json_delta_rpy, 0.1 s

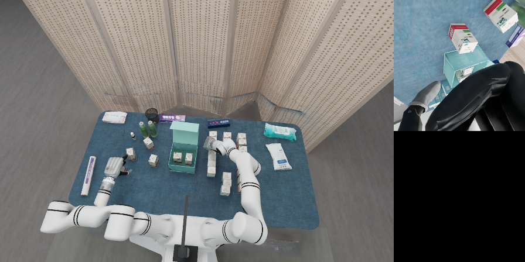R 500 -130 70, -28 -49 -83, 48 68 -56, 56, tips -23 90 129, -32 141 135, -30 88 80, -45 93 66, -61 88 57. L 314 353 212, 40 -59 -70, 90 11 42, 53, tips -4 84 134, 11 133 144, 18 90 83, 33 90 74, 51 91 69. Camera -86 -44 1317, 50 4 -86, 7 -100 0

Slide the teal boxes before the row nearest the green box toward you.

{"right": {"position": {"x": -11.4, "y": 0.3, "z": -0.1}, "rotation": {"roll": 0.2, "pitch": 0.2, "yaw": -0.5}}, "left": {"grip": 0.54}}
